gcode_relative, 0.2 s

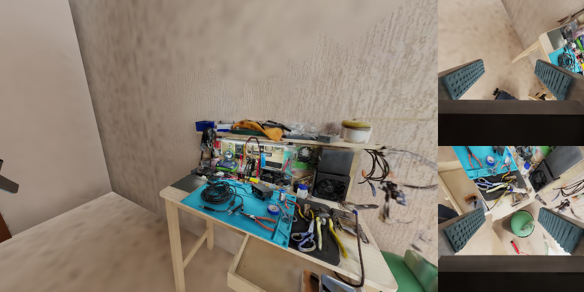R 349 -493 307, 57 1 -82, 48 -81 33, 84. L 351 499 302, 55 1 -83, 50 -81 32, 83. Base. Head 0 15. Camera 91 0 491, 97 1 -26, 0 -100 -1

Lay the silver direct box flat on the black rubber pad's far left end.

M100 (base) 9.6 -0.4 0.9
